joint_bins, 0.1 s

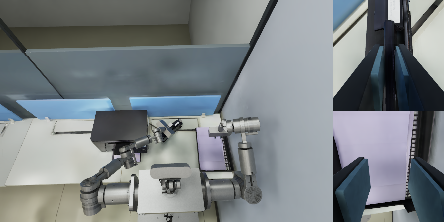R joints 28 95 69 92 32 25 -31, 410 -394 222, 9 -14 -99, -6 -99 14, 34. L joints -131 -112 165 -41 -17 41 -22, 550 -41 108, 45 -42 -79, -76 -65 -9, 10. Camera -103 21 1447, 53 -2 -85, -3 -100 0

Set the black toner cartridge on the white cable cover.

128 128 128 128 128 128 128 105 129 127 128 131 128 125 129 0
